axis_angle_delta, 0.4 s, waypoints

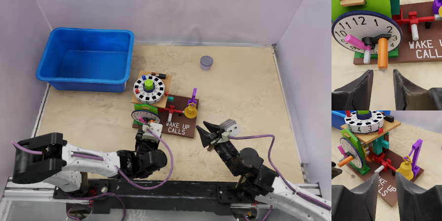R 190 -133 210, 83 55 6, 55 -83 0, 24. L 198 57 106, 95 -11 -29, -15 -98 -13, 30. Camera -158 -1 963, 47 0 -88, 2 -100 2

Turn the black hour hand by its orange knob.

right position: 0.0 -0.1 0.0; rotation: 0.19 0.00 -0.98 0.2; gripper: 2.4
left position: 1.0 -0.4 0.2; rotation: -0.71 0.58 -0.40 0.5; gripper: 3.0
